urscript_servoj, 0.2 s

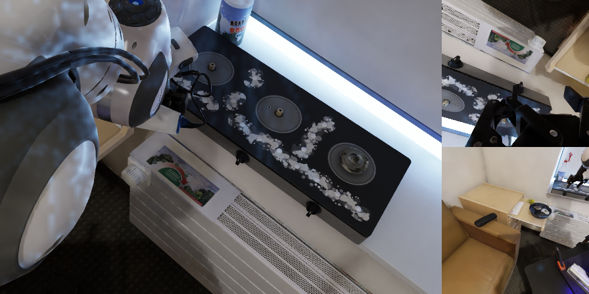R joints -38 16 13 -130 -8 163 -4, 553 -256 182, 27 -11 -96, 28 96 -3, 79. Camera -3 -211 885, 54 -21 -82, -10 -98 18
servoj([-0.6668, 0.2851, 0.2200, -2.2770, -0.1481, 2.8472, -0.0784])
rq_move(29)

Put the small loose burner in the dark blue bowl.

servoj([-0.7247, 0.3112, 0.2285, -2.2379, -0.0982, 2.8279, -0.1300])
